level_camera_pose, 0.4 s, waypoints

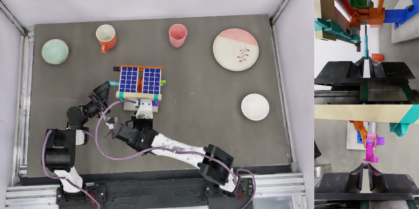R -53 1321 286, 5 66 75, 100 -2 -5, 14. L -203 1299 427, 77 0 64, -1 100 1, 15. Camera 1441, 0 97 26, 100 0 0
R487830321505566575600498495014 L449825357577500564499600501015

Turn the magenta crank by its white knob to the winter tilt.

R487830322504565576600499495000 L449825357577500564499600501000
